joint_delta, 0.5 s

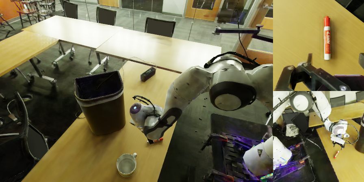R joints -7 58 0 -98 -14 140 -24, 553 -92 95, -27 -14 -95, -47 88 1, 88. Camera 499 421 1038, 20 -68 -71, -96 -27 -1

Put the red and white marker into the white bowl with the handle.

R493504502508491505493500
